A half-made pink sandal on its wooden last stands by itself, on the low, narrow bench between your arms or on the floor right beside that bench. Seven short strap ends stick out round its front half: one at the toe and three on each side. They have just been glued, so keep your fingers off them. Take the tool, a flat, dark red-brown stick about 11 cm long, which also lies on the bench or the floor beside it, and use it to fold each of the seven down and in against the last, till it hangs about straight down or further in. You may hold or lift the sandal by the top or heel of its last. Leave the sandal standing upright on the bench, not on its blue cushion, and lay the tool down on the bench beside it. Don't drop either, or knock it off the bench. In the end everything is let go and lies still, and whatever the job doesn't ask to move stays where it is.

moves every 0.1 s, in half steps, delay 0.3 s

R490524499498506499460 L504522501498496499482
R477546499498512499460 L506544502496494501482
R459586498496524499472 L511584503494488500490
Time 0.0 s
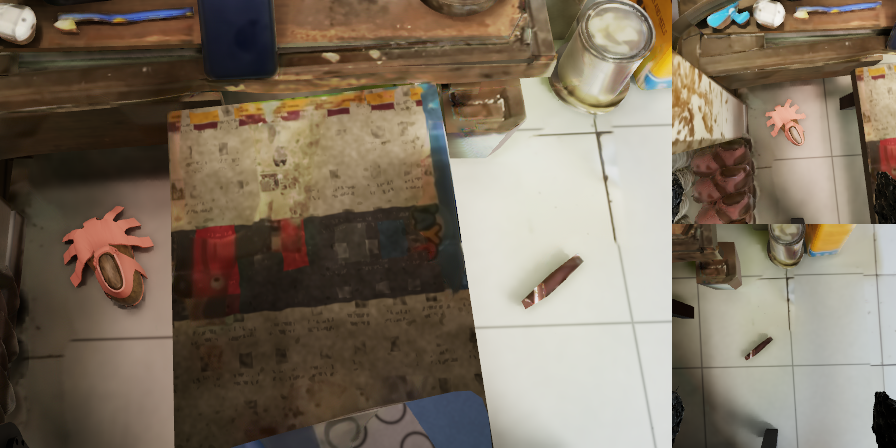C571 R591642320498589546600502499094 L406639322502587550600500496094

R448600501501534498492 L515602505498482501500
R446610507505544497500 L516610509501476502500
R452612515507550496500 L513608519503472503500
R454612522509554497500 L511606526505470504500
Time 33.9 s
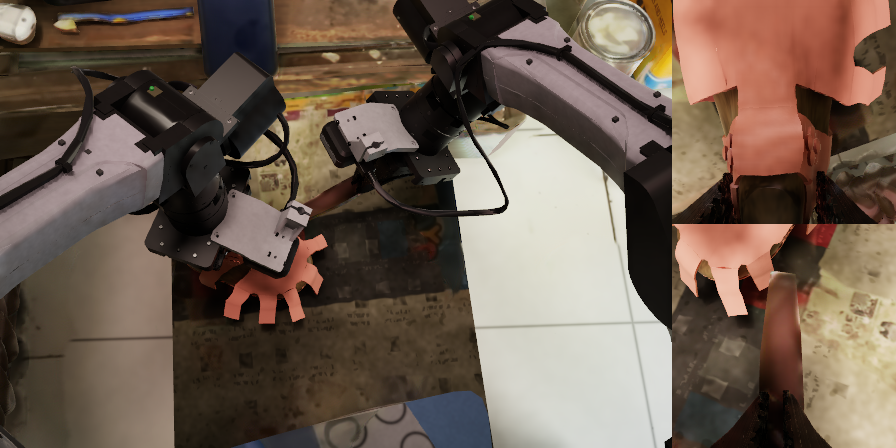C571 R503702330440576474460500591009 L464698310498600497466496406039

R526500516502506494491 L471492539505460497490
R506502495502498494491 L486492527505458497490
R486504477502492494491 L507492511505458497490
R484506476502490494491 L526492497505470497490
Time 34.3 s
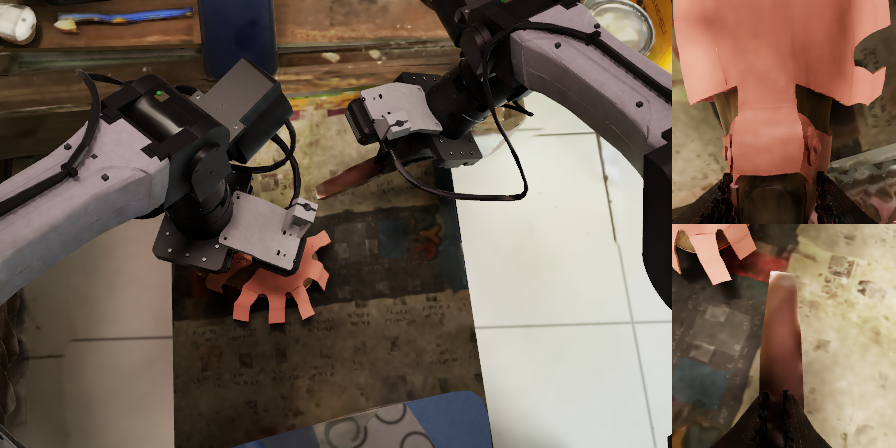C571 R506702332440576476463500593009 L463698311498600497477496403039

R476510468502488494491 L532492491505476497490
R476514468500488494491 L529492494505478497490
R483514474500490494491 L526492497505480497490
R493514483502494494491 L521492500505486497490
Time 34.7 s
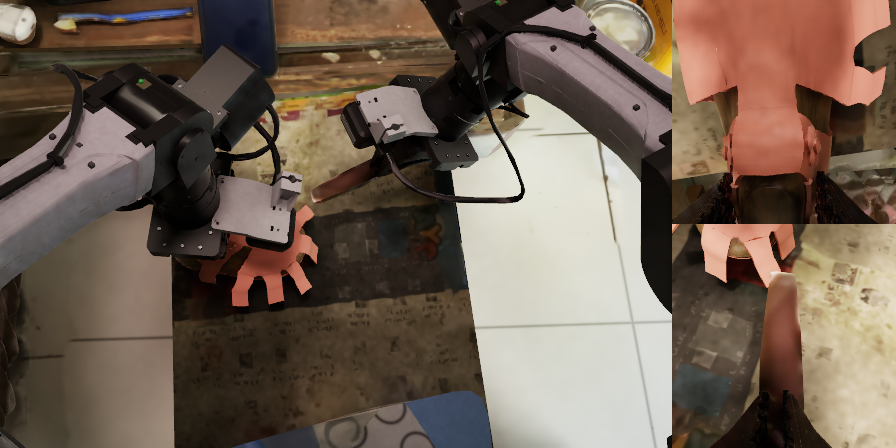C571 R503702330441576474460500592009 L462698312498600497493497400039

R500514492500496494491 L520492504506490495490
R504514495 L519492508506492495490
R506512495 L519492508506494495490
R511512503500502494491 L517492507506496495490
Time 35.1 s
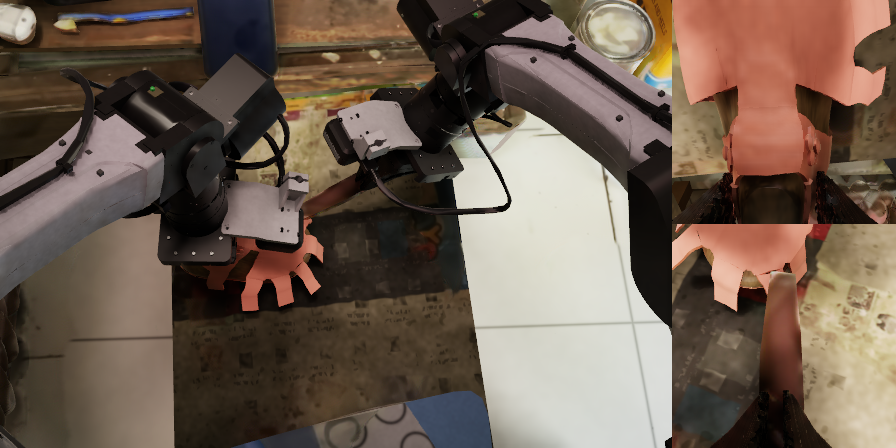C571 R501702327442577472456500590009 L463698310497600496499496400039

R518512510500504494491 L516492509506496495490
R521512513500506494491 L514492508506498495490
R524512516499506496491 L514492510506498495490
R526512516499506496491 L511492512506500495490
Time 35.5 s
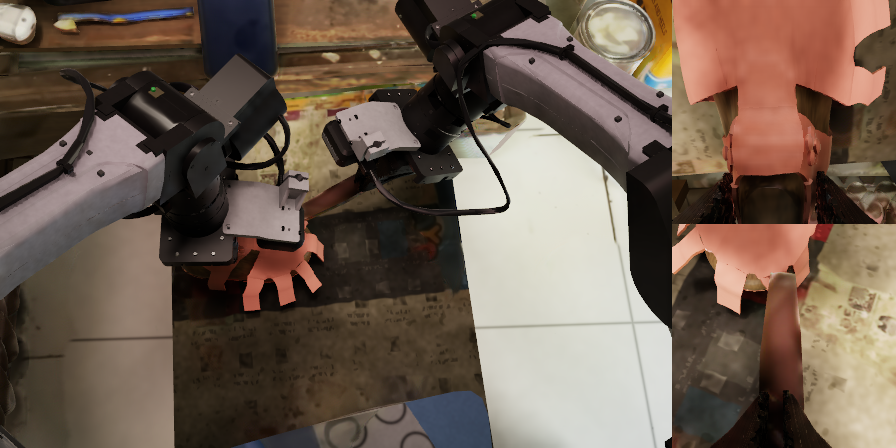C571 R501702327442577472456500590009 L463698310497600496501497400039

R528512519499508496491 L509492511
R528512519499508496491 L506492508
R523512515499506496491 L505494506
R520512510499504496491 L501496502
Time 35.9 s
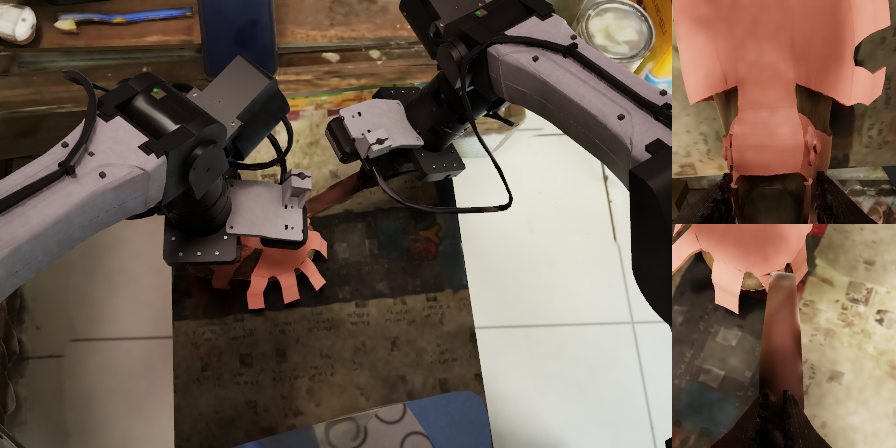C571 R502702329442577473458500591009 L464698311498600498502498400039

R517512507
R515512507
R513512506
R513512504
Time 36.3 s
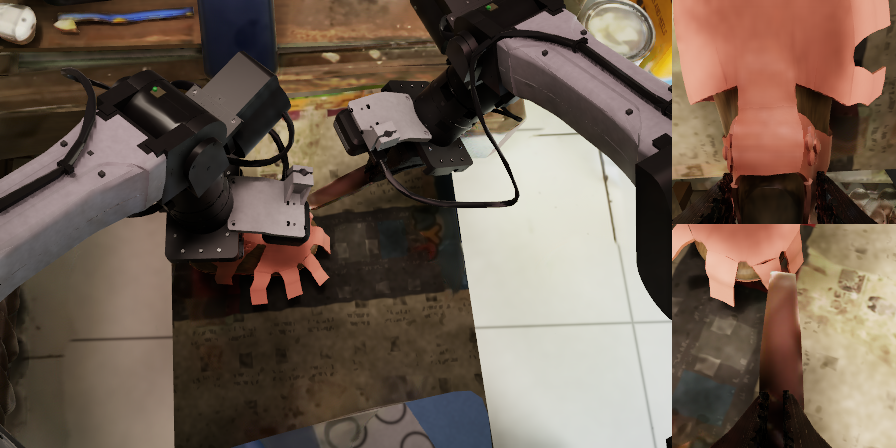C571 R503702330441577474460500591009 L465698311499600499502499400039

R513512504
R510510501
R506510500
R503510497
R501508496
R502508494
